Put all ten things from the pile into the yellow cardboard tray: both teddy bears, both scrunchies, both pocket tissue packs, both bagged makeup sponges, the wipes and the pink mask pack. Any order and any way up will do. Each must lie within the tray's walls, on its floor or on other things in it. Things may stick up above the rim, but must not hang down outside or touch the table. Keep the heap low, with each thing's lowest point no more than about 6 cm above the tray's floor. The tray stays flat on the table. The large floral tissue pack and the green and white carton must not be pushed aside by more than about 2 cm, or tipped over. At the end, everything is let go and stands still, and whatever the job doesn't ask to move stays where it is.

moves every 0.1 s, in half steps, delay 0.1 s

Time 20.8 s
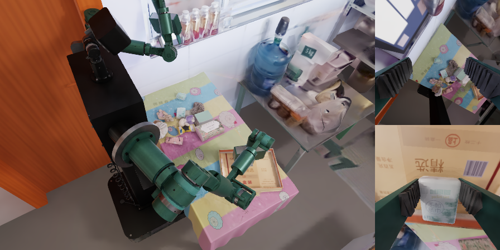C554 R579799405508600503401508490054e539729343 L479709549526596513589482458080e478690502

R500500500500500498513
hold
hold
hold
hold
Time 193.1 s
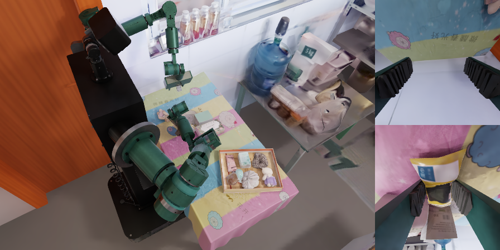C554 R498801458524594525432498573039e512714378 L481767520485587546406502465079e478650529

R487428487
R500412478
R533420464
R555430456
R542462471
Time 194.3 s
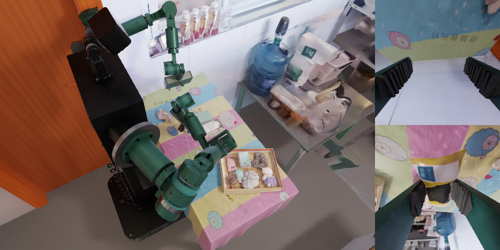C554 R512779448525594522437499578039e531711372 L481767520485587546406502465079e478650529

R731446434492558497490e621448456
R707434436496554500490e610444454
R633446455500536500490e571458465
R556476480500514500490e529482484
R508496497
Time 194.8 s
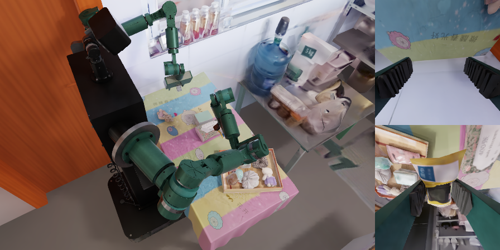C554 R554766435532594508471502596039e552701364 L481767520485587546406502465079e478650529

hold
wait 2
R529512492500508500490e507500490
R599544467502528500490e526504466
R675576428504550498490e547504435
R716586391504562496490e552502419
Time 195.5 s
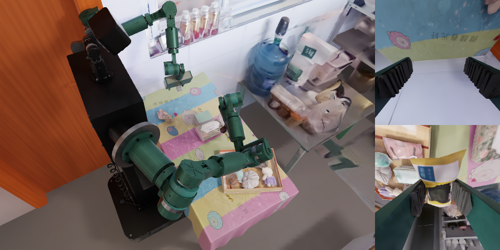C554 R572775429533594504490499599039e556701358 L481767520485587546406502465079e478650529

R703574378504558494490e545500423
R637546407504538494490e530498446
R555518456500516498490e512498477
R509502493
hold
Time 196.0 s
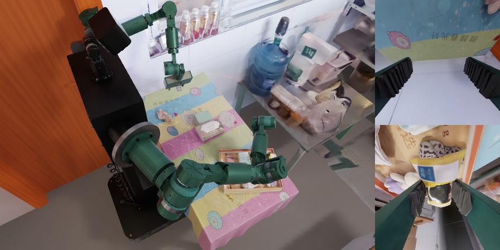C554 R602786410536593495519498598039e563702346 L481767520485587546406502465079e478650529

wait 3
R498506500
R496512500
R496514502
R496512500
R496510500
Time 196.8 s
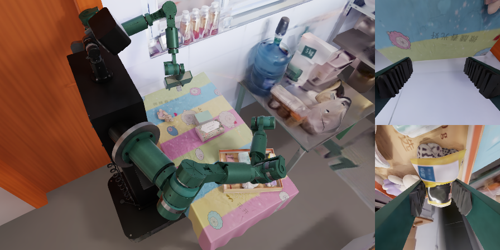C554 R601788410536593496519497598039e563702346 L481767520485587546406502465079e478650529

R498508500
R498508500
R498508500
R498508500
R498506500
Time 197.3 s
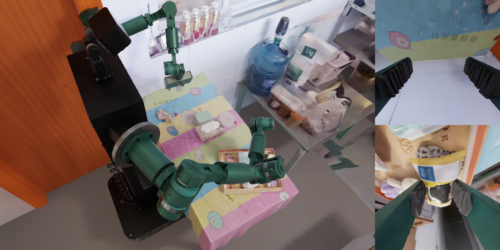C554 R601790410536593496519497598039e562703346 L481767520485587546406502465079e478650529

R498506500
R498504500
R498504500
R498504500
R498506500
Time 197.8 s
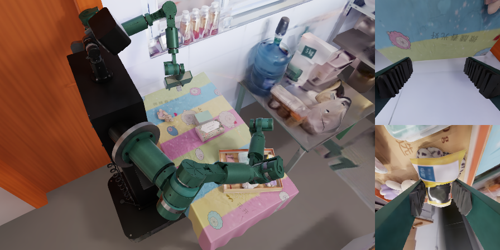C554 R600791410535593496519497598039e562704347 L481767520485587546406502465079e478650529

R498506500
R500504500
R500504500
R498506500
R498506500
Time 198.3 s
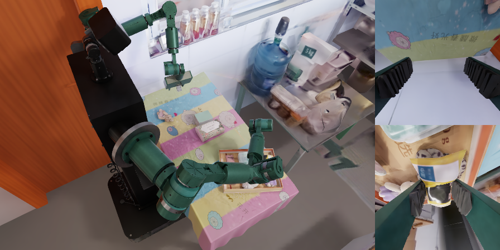C554 R600792410536593496519497598039e561704347 L481767520485587546406502465079e478650529

hold
hold
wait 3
R500502500500500500516
R500500500500500500516
R498500500500500500513
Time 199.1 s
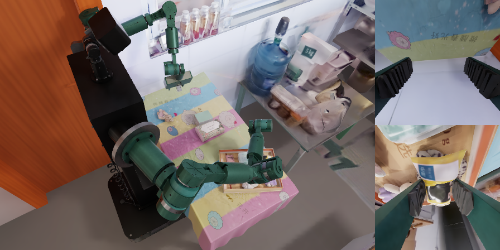C554 R600793410536593496519497598052e561704347 L481767520485587546406502465079e478650529

hold
hold
hold
hold
R492478499
R482454501
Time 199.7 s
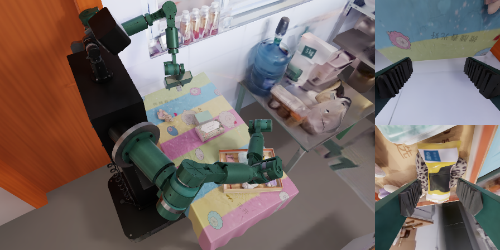C554 R598792410535593496519498598054e562704347 L481767520485587546406502465079e478650529

R470434506
R461422509
R449426518
R438434524
R434436525
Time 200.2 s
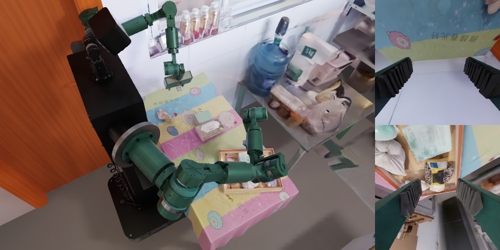C554 R587773413536593495519498598054e563699348 L481767520485587546406502465079e478650529

R436436528
R436436528
R434436527
R434436527
R434436527
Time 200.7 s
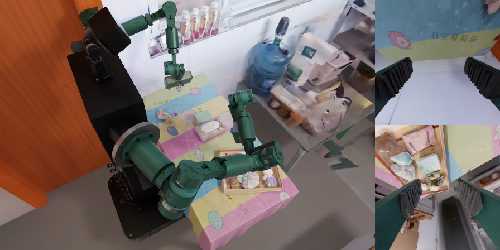C554 R571758420535593495519498598054e561696356 L481767520485587546406502465079e478650529

R461464517
R489490507
hold
hold
hold
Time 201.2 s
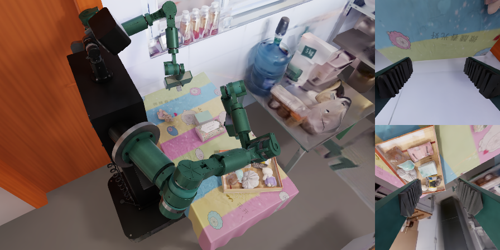C554 R564751423535593496518497598054e558694362 L481767520485587546406502465079e478650529

R494506506504500500500e498504498
R476526522510504505500e490516501
R451550545517512511500e477528506
R423570565527518518500e467540510
R398582579532522524500e457550509
R378588588534526530500e447556510
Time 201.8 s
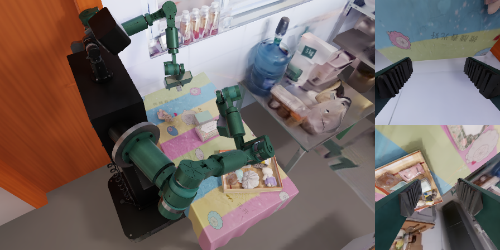C554 R550765436525596511533481592054e552701363 L481767520485587546406502465079e478650529

R357586592536532535500e439560510
R341580591537536541500e433560507
R332568586535538547500e430560501
R330554578531538550500e428556501
R335538571529538550500e428548499
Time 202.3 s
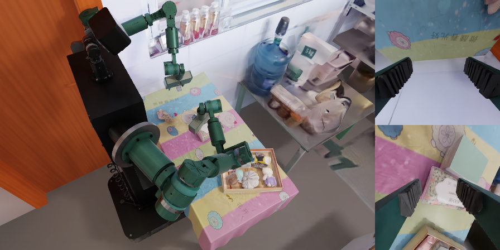C554 R509785460496592539571475566054e536716365 L481767520485587546406502465079e478650529

R349524560525538548500e432542495
R368512549519532545500e438534496
R391502538513526539500e448526496
R420498526510520529500e460518497
R453496515507512517500e478510496
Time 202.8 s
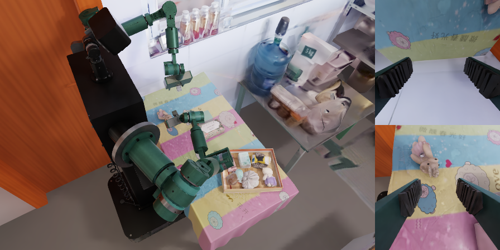C554 R477788473477578558592497540054e522724364 L481767520485587546406502465079e478650529

R482500505502504506500e492504499
hold
hold
hold
hold
